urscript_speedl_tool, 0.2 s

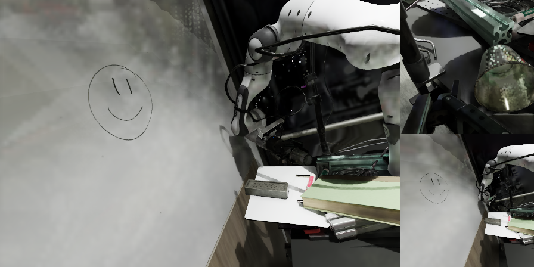R 282 407 798, 37 39 -84, -92 3 -39, 89. Camera 419, -8 18 98, 92 39 0

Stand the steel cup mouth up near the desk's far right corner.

speedl(in_tool([0.001, -0.002, 0.002, 0.01, -0.02, 0.01]), a=5)
rq_move(1)
